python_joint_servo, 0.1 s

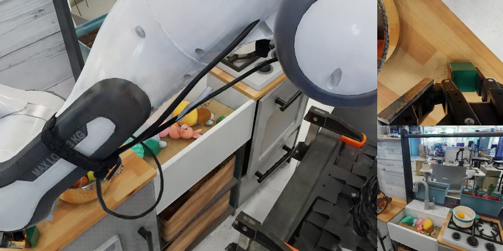R joints 14 84 18 -51 -24 133 -2, 676 313 178, 1 1 -100, -57 82 0, 29. Camera 240 422 823, 41 -55 -72, -80 -60 0
arm.servo_j([0.245, 1.472, 0.310, -0.887, -0.422, 2.314, -0.038])
arm.gripper.move(0.029)

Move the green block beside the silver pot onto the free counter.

arm.servo_j([0.246, 1.474, 0.311, -0.875, -0.426, 2.303, -0.033])
arm.gripper.move(0.000)
